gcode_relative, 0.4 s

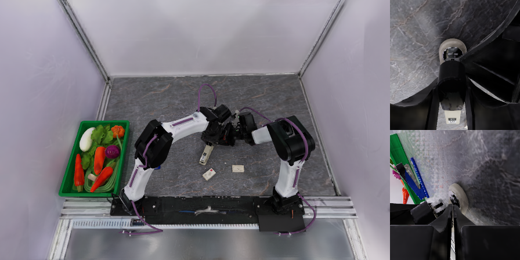R 309 -50 18, 27 80 -54, -16 -51 -84, 0. L 295 -31 37, 25 -12 -96, -41 -91 1, 28. Camera -162 16 963, 49 3 -87, 0 -100 -3

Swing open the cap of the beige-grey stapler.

T1 G91 G1 X0.6 Y1.5 Z1.5 A-0.1 B0.4 C-0.1 S17.0
T2 G91 G1 X-6.7 Y4.6 Z23.8 A-5.8 B-12.3 C1.1 S21.7
